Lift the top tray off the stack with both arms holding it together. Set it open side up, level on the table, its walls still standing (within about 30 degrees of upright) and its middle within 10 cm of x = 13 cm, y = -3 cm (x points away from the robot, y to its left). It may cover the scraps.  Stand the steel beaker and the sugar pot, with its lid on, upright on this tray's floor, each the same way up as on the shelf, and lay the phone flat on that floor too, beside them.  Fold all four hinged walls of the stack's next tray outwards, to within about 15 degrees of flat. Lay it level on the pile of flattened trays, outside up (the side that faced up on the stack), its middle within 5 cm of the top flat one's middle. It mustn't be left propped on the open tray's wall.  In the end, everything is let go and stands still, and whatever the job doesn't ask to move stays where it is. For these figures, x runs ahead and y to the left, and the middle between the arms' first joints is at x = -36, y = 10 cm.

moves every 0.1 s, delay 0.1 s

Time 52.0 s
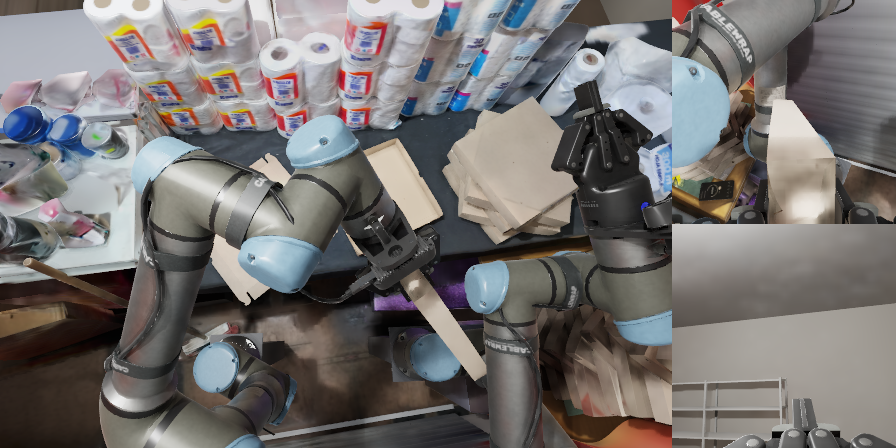C573 R576593325466465587593501537000 L537651268551574456418525448040

R498520524489500494500
R498525528487500492500
R499530530485500491500
R500535532482499490500
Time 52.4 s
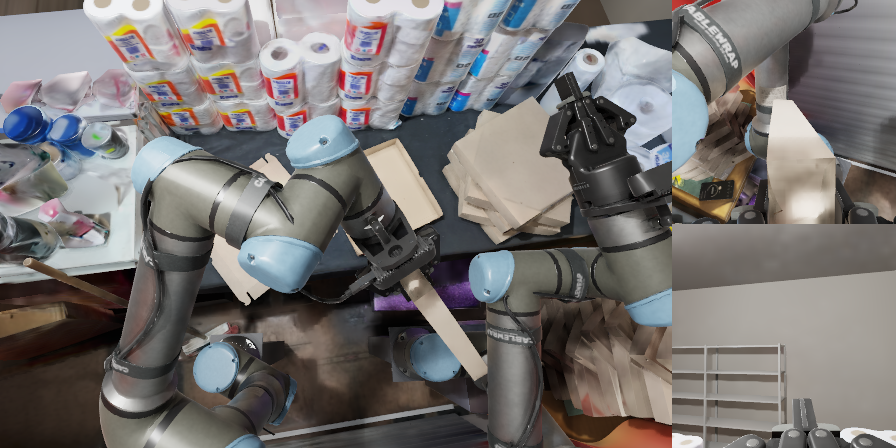C573 R575601334464481591593498537000 L537651268551574456418525448040

R500541532480499491500
R502545530479498491500
R503548526479497492500
R505549523478495492500
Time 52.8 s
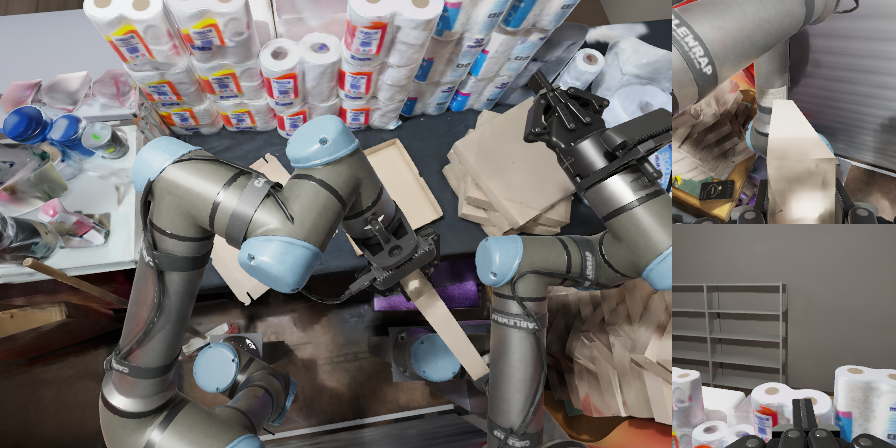C573 R575616345461509592592497539000 L537651268551574456418525448040

R506551518477494494500
R507551513476494495500
R507551507476494497500
R507548502476493499500
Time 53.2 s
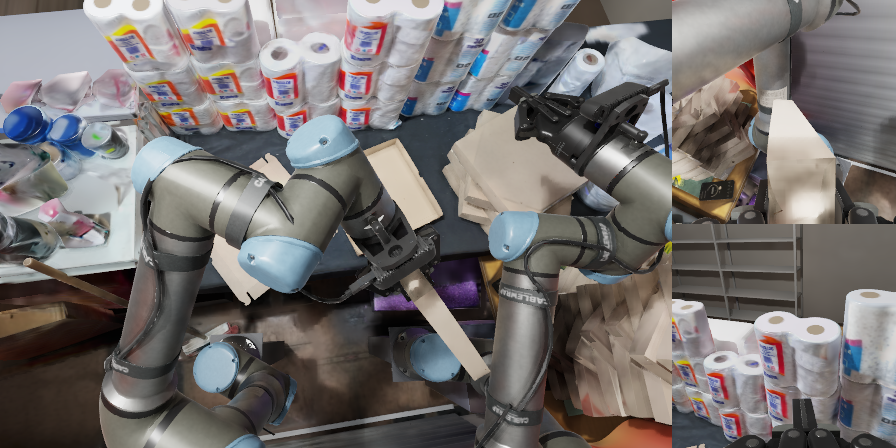C573 R578635351456538581589503546000 L537651268551574456418525448040

R507546497477492501500
R507541493478493503500
R506537490479493504500
R505531488480494506500
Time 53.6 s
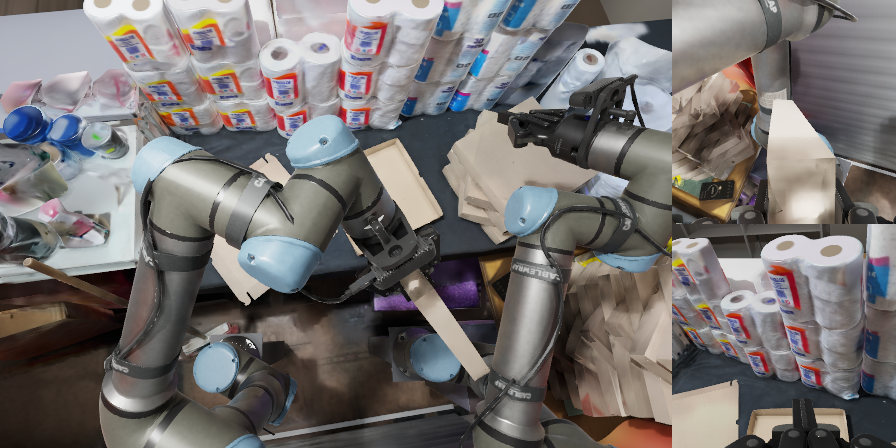C573 R580651350449559563584519551000 L537651268551574456418525448040

R504526486481494507500
R503521485483495508500
R503517485484496509500
R503513486486497509500
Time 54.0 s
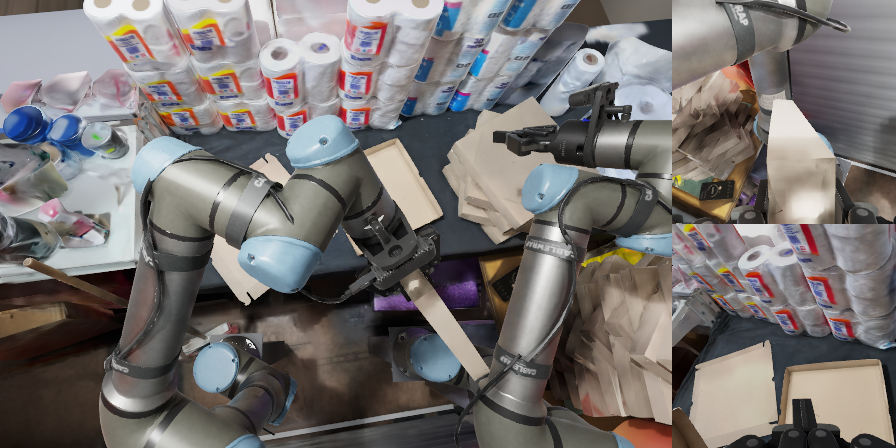C573 R581661345439566543577538550000 L537651268551574456418525448040

R502510487488498509500
R502507488490498508500
R501504490491499507500
R501502492493499506500
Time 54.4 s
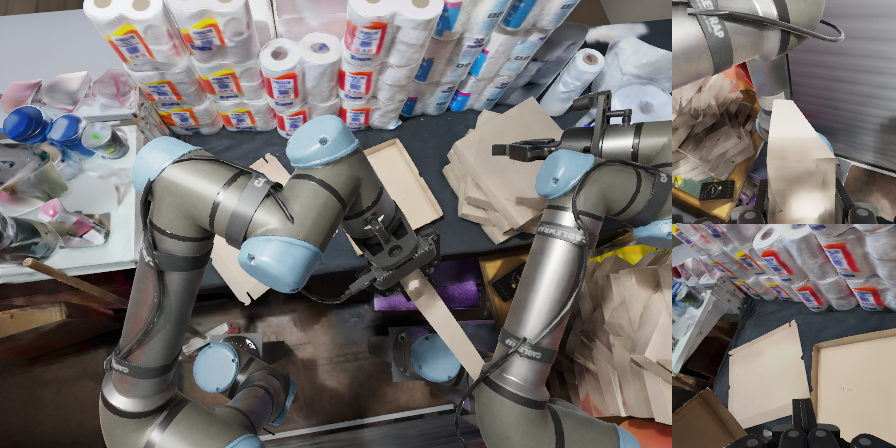C573 R582664340431565531571554545000 L537651268551574456418525448040

R501501495495500505500
R501501497497500503500
hold
hold
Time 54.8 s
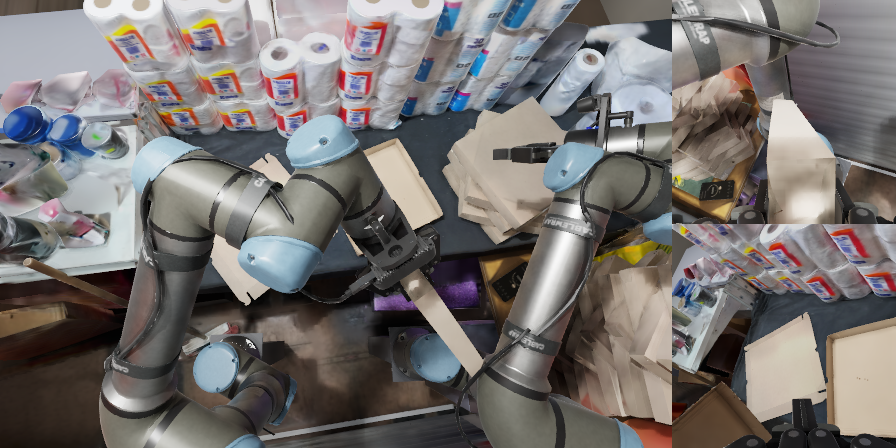C573 R582665338427563527568560542000 L537651268551574456418525448040

hold
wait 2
R489518497496495502500
R460559485485483506500
R427603462471470511500
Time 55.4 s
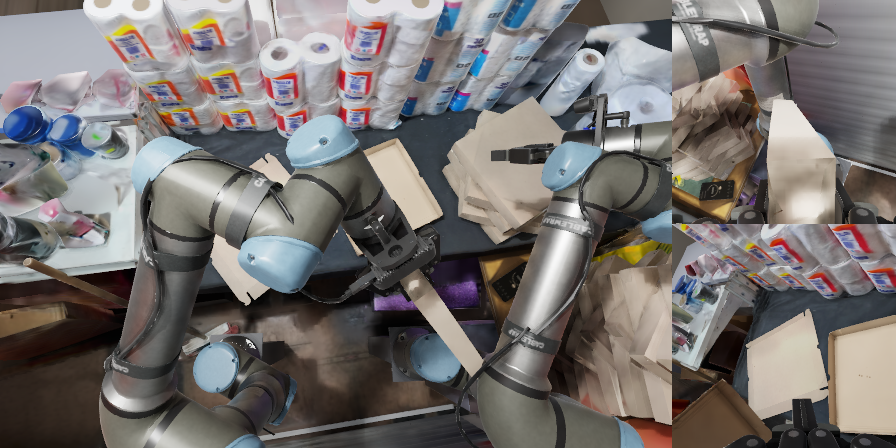C573 R580669337425563522565563543000 L537651268551574456418525448040

R443579468477477509500
R443575451474476510500
R447567440473476510500
R446566435472476509500
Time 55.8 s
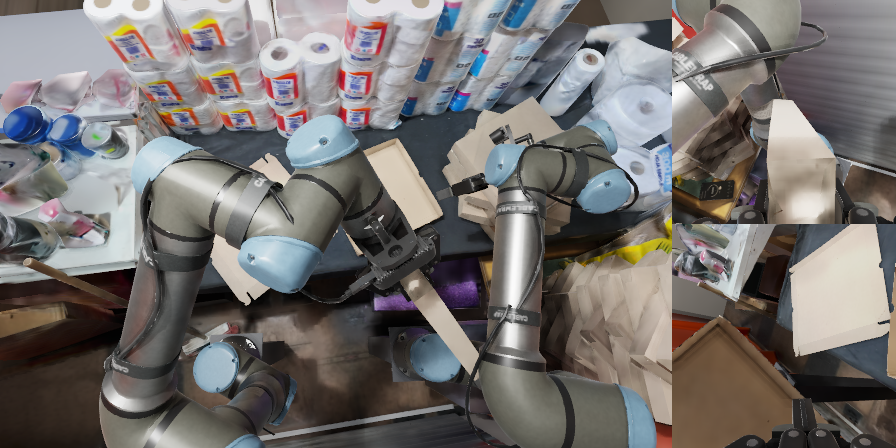C573 R557699322418552477543583536000 L537651268551574456418525448040

R477528468487489504500
R495507491497498501500
hold
hold
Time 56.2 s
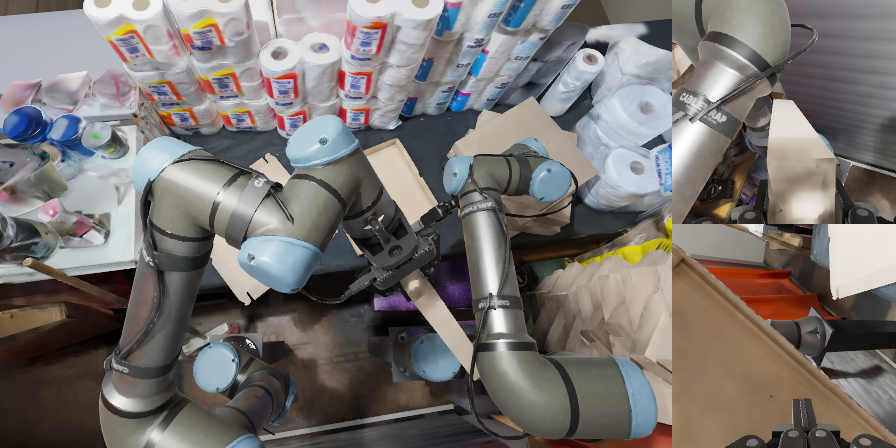C573 R548711310420542456533591526000 L537651268551574456418525448040

hold
hold
R495502497 L504499502
R490503494 L507498504
R486504492 L510497506
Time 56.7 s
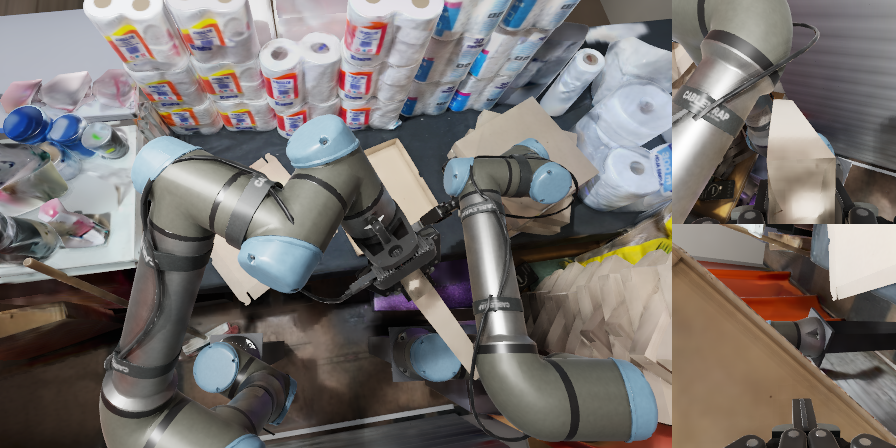C573 R547711309420542457533591526000 L537651269551574456418526448040

R486504492 L510498507
R488504493 L509498506
R491506499 L507497500
R494508507 L505495495
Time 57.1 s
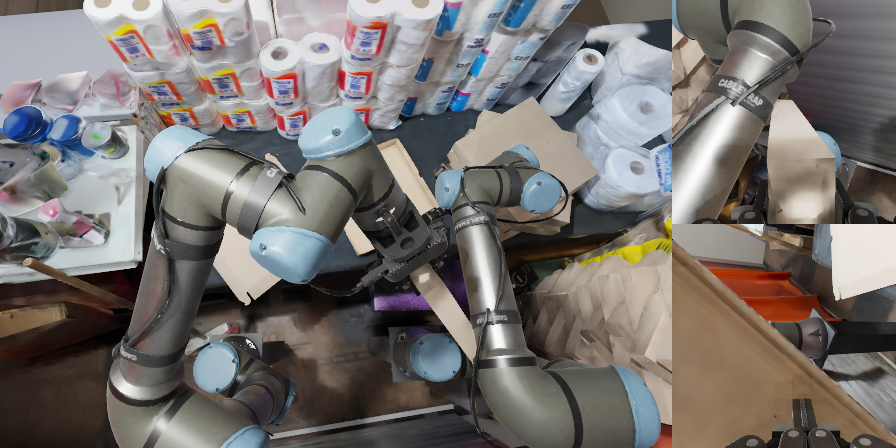C573 R542713307420542457533591527000 L540650271551574456418526448040

R496508509 L504495494
R494509508 L505494495
R492510506 L507494496
R492508505 L506495497
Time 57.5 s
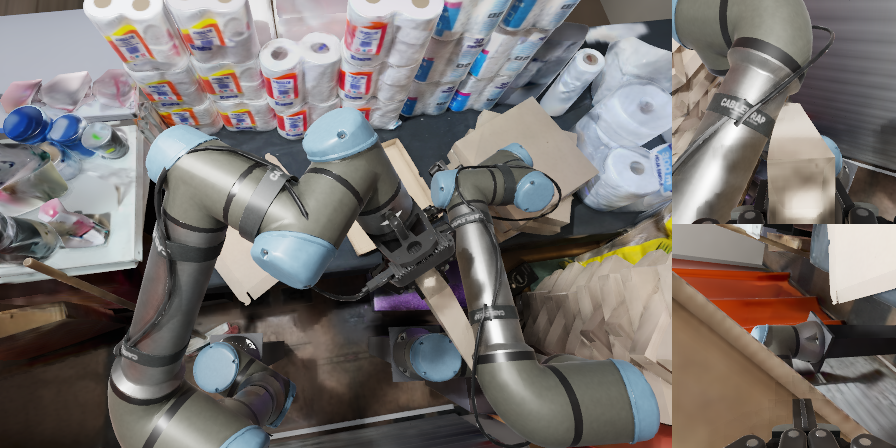C573 R540716310420542457533591527000 L542648269551574456418526448040

R491507500 L507496500
R489506497 L509496502
R491505496 L508497502
R491503496 L508497504
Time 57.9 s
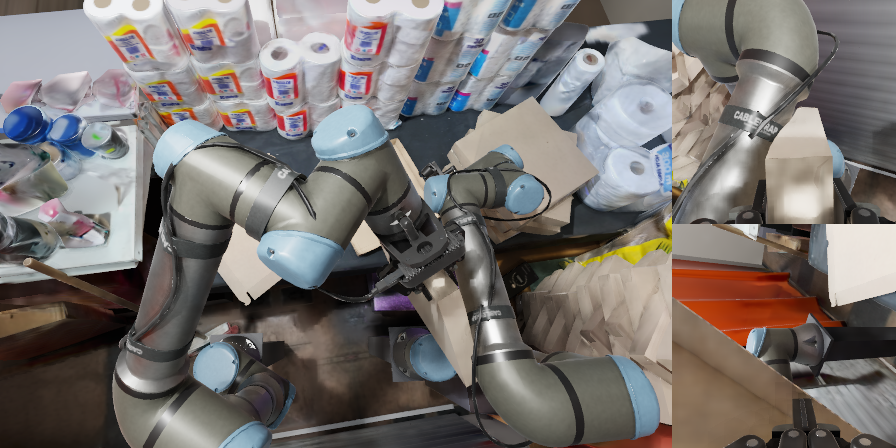C573 R537718310420542457533591526000 L544646268551574456418525448042

R490503494 L508498505500500500460
R489504493 L509498506500500500460
R494502495 L505499504500500500460
R497501498 L503500502500500499460
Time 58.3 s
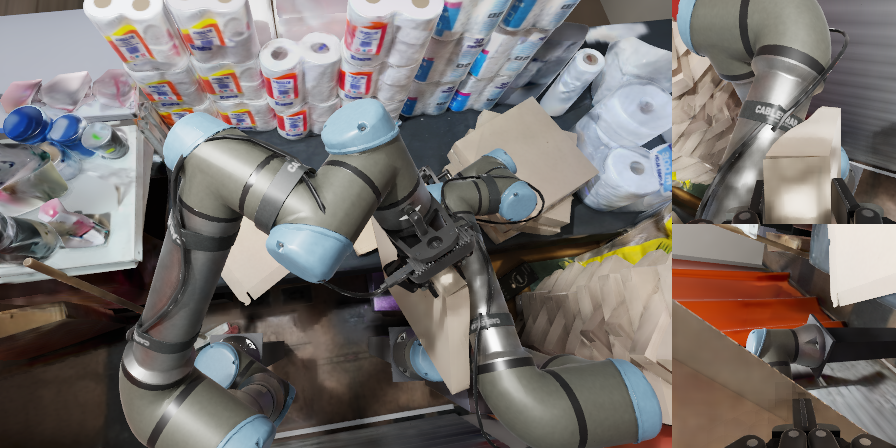C573 R534720308420542457533591526000 L547645270551574456418525448045

R504498502 L498502499500500500460
R509496505 L494503497
R514494508 L490504495
R514495508 L490504494
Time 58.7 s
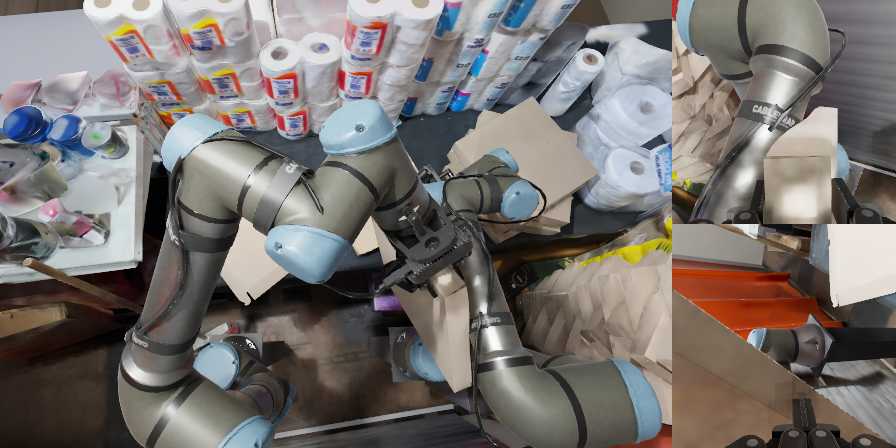C573 R535719309420542457533591527000 L546645269551574456418526448044

R512496507 L492504495500500500460
R510497498 L493503501500500500460
R508497491 L494503507500500500460
R508497486 L494502511500500500460
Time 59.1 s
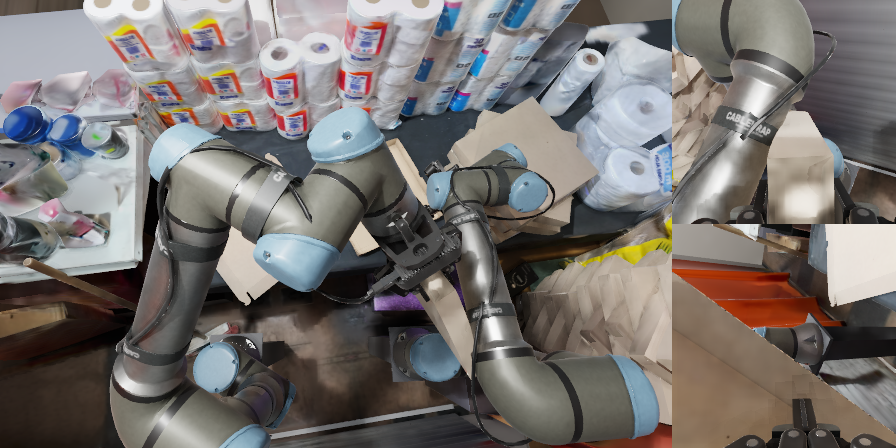C573 R539717310420542457533591527000 L543646269551574457418526448040

R508497485 L495502511
R508498485 L495503511
R508498485 L495503511
R507498486 L495503510
